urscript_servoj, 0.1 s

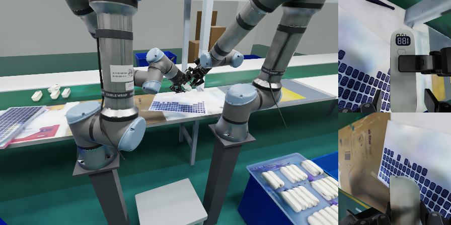R joints -80 -85 -143 -32 134 13, 341 -192 137, 0 71 -71, 0 -71 -71, 39. L joints -124 -100 -139 13 68 -51, 296 -180 142, 31 -67 -68, 1 -71 70, 60. Camera -525 142 511, 82 -21 -53, -25 -97 0
servoj([-1.3994, -1.4776, -2.4984, -0.5672, 2.3389, 0.2339]) # right
rq_move(140) # right
servoj([-2.1707, -1.7515, -2.4305, 0.2213, 1.1841, -0.8930]) # left
rq_move(79) # left

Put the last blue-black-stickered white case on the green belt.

rq_move(254) # right
servoj([-2.1785, -1.7728, -2.4222, 0.2366, 1.1894, -0.8991]) # left
rq_move(197) # left
